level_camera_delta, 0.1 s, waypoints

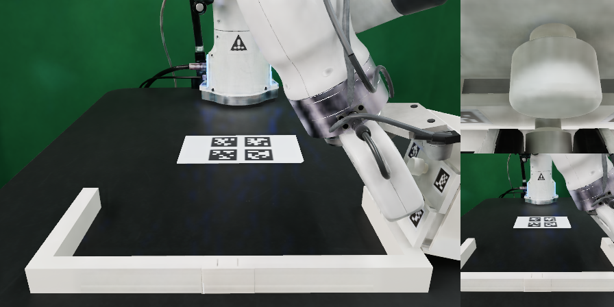R 171 233 428, 51 86 0, -1 1 -100, 18. Camera 296, -1 39 92, 100 2 0

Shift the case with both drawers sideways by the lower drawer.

R484501505499501498482
